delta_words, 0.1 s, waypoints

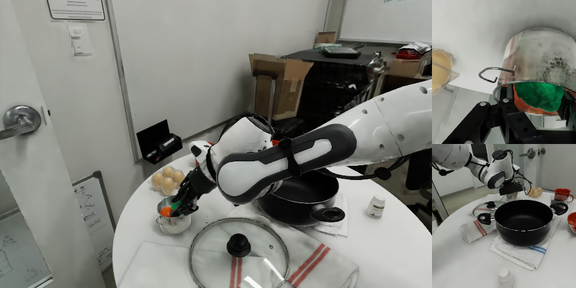R -115 482 540, -62 78 5, 8 13 -99, 43. Camera 542, 0 46 89, 100 0 0

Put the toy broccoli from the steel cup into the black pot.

R left 1 up 51 near 1 tipaway 0 close 40
